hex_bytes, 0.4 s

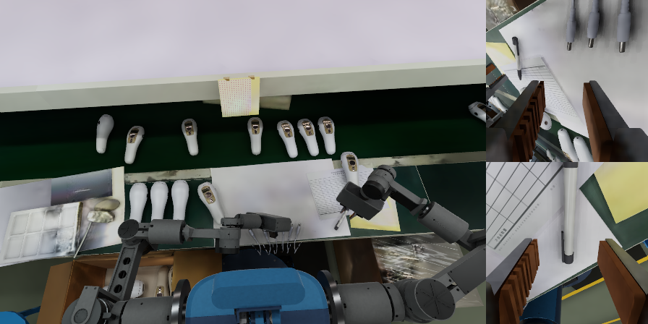R 386 1052 306, -11 98 -14, 80 1 -59, 33. L 136 1016 265, 66 73 18, -74 58 33, 21. Camera 1124, -2 89 46, 100 2 0

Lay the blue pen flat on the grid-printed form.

7C980E8D77F27EA7F08C8800800800800800800B62
